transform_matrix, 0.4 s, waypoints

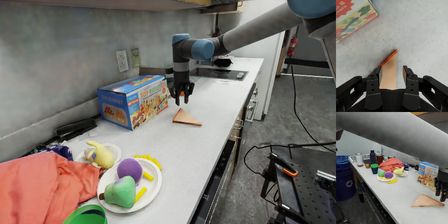R 629 -284 67, -1 1 -100, -70 -72 0, 38. Camera 422 457 402, 32 -83 -46, -94 -33 -5
matrix: 0.717 -0.697 -0.008 0.629 -0.696 -0.718 0.007 -0.284 -0.011 0.001 -1.000 0.067; gripper: 0.038

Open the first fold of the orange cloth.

matrix: 0.713 -0.701 -0.007 0.633 -0.701 -0.713 0.006 -0.287 -0.009 0.000 -1.000 0.050
